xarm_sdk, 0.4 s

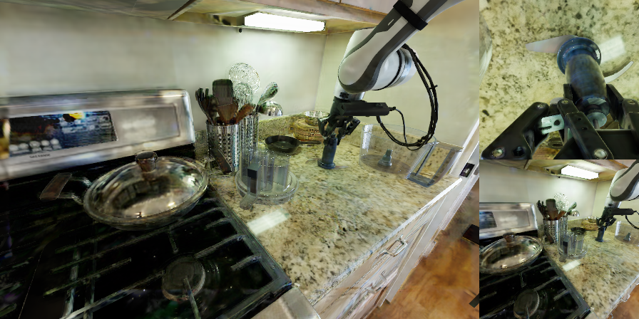R 623 -98 98, 16 -7 -98, 42 91 0, 39. Camera 199 507 365, 78 -42 -46, -47 -88 0
arm.set_servo_cartesian([623.2, -98.5, 98.4, 179.9, 10.2, 154.9])
arm.set_gripper_position(381)

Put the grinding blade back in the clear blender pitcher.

arm.set_servo_cartesian([621.2, -99.3, 224.2, 180.0, 9.8, 155.1])
arm.set_gripper_position(7)
